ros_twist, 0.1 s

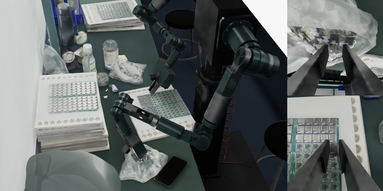R 288 -95 49, 52 7 -85, 13 -99 0, 16. L 417 341 55, -32 -13 -94, 37 -93 1, 24. Camera 579 1542 1306, -12 -78 -61, -99 15 0

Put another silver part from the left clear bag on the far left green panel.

right_twist: {linear: {x: 0.005, y: 0.002, z: -0.006}, angular: {x: 0.00, y: 0.00, z: 0.00}}
right_gripper: {position: 0.011}
left_twist: {linear: {x: -0.001, y: 0.001, z: -0.006}, angular: {x: 0.00, y: 0.00, z: 0.00}}
left_gripper: {position: 0.024}
